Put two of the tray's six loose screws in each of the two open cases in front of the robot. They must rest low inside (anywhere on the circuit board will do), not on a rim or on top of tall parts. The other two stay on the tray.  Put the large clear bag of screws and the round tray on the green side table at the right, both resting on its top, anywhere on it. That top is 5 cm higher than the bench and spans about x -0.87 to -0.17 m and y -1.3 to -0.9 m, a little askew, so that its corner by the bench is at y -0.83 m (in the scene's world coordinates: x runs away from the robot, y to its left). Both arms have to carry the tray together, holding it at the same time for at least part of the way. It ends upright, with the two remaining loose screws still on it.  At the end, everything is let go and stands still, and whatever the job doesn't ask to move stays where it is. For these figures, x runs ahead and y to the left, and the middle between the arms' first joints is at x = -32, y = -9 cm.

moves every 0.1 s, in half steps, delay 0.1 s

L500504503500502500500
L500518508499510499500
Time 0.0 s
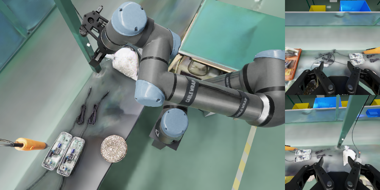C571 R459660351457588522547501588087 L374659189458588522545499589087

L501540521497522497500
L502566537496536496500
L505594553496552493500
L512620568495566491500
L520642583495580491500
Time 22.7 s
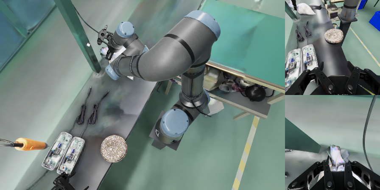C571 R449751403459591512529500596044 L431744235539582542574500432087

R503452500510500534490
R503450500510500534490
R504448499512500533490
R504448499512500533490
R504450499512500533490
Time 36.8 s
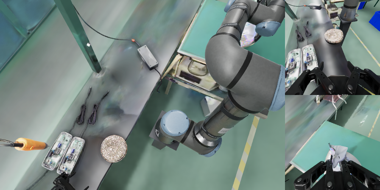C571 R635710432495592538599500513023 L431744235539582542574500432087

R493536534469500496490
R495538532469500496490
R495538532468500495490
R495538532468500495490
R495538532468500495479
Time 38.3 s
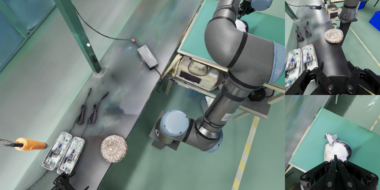C571 R633720443499600508599500513000 L431744235539582542574500432087

hold
hold
hold
R498502504501498501540
R496502507503496500540
R494502511506494500540
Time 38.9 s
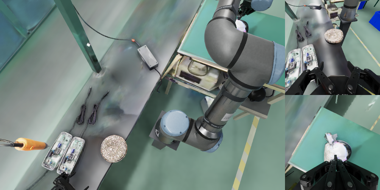C571 R633720443499600508599500513000 L431744235539582542574500432087

R492504515507492502540
R491504517507492502540
R491502517508490503540
R491502517508490503540
R492502518508490503540
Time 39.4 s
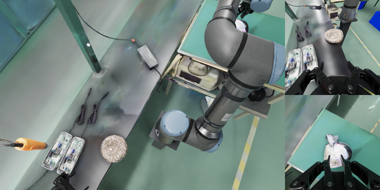C571 R633720444498599510599500516040 L431744235539582542574500432087

R492502518510490502536
R492504518510492502522
R492504518508492503509
R491504517507492502507
R491504517507490502500
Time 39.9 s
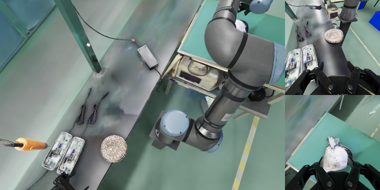C571 R631721447496599515598500522086 L431744235539582542574500432087

R492506515507490502500
R492506518508490503500
R492508518508490503500
R492508518508490503500
R492508518508490503500
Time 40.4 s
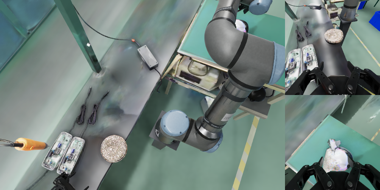C571 R630721449495598519597500526087 L431744235539582542574500432087

R491510517507492502500
R491512517507492502500
R492522518507492502500
R491530520507492502500
R492538518504494502500
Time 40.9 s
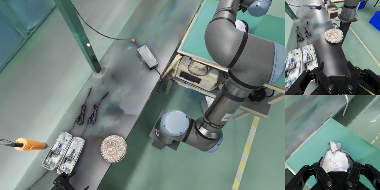C571 R629722451493597523595500531087 L431744235539582542574500432087

R494544517
R492548515
R492550515
R492550515
R494550514
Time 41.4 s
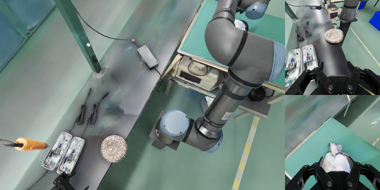C571 R629727454492597524595499533087 L431744235539582542574500432087

R494550514
R494552514
R494552514
R493552512
R494540511
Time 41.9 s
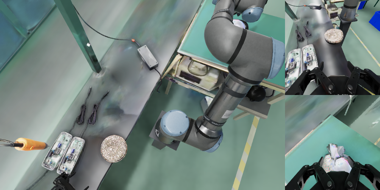C571 R628733455492597524594500533087 L431744235539582542574500432087

R494538511
R494538511
R495534510
R496528507
R496520504
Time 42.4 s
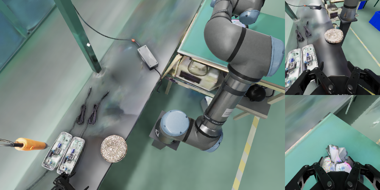C571 R628739457492597524594500533087 L431744235539582542574500432087

R497514503
R497510503
R497506503500500500460
R497506503500500500460
R497506503500500500460
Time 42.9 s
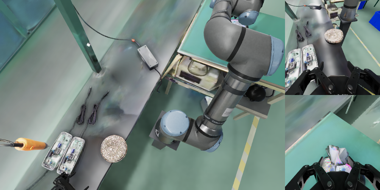C571 R627741457492597524594500533087 L431744235539582542574500432087

R499504501
R499502501500500500460
R500500500500500500460
R501500499499502501460
R501500499499500501460
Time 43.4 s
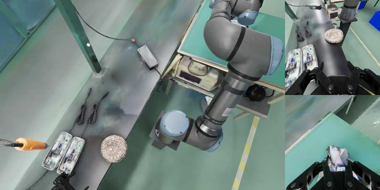C571 R627741458492597524594499533047 L431744235539582542574500432087

R500502497499500501460
R500502497499500501460
R501502499500500500460
hold
hold
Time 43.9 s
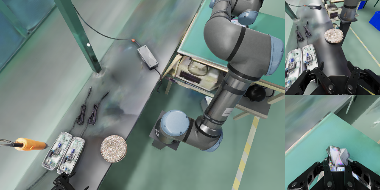C571 R627741458492597524594500533044 L431744235539582542574500432087

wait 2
R503496497504500502490
R503490497511500503490
R503486497517500506490
R502480496521500508490
R503476497524500508490
R503470497524500508490
R503466497524500508490
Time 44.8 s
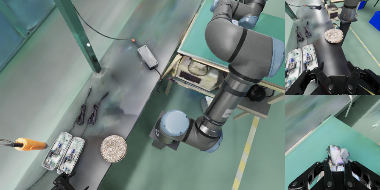C571 R627741457489594532595500533042 L431744235539582542574500432087

R503460497524500508490
R501456499525500506490
R501454499527500508490
R501452499527500508490
R504452499527500508490
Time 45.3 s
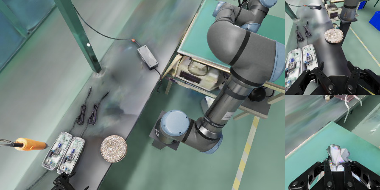C571 R627737457485589542595501532041 L431744235539582542574500432087

R503460500521500505490
R503468500514500503490
R503476500510500502490
R501480501
R501482501
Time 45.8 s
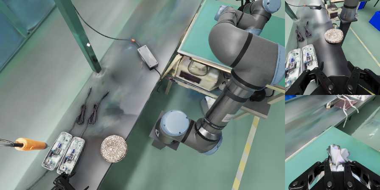C571 R627734456482585550595501532040 L431744235539582542574500432087

R501484501
R501484501
R503488500
R503492500
hold
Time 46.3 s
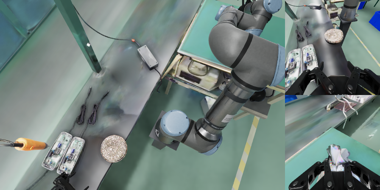C571 R627732457482584551595500532040 L431744235539582542574500432087

hold
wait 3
R501504513
R501504524
R500510533496500498490
R499518537492500497490
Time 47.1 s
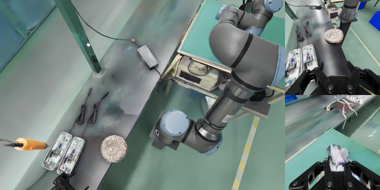C571 R628731458482584552595500532040 L431744235539582542574500432087

R498528530483500494490
R496538523476500492490
R497546514472500491490
R498550510469500490490
R497552506469500490490
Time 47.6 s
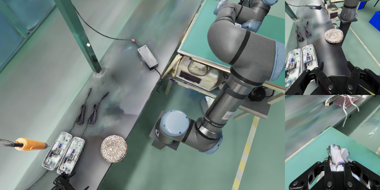C571 R628734462485588544595499533040 L431744235539582542574500432087

R498552504469500490490
R499542501476500492490
R497532500482500495490
R499522499489500497490
R499514499494500500490
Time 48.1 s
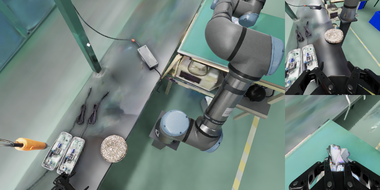C571 R628740463489594532594499533039 L431744235539582542574500432087

R499512499497500500540
R499510499497500500540
R499510499499500501540
R499508499499500501540
R499506499500502500540
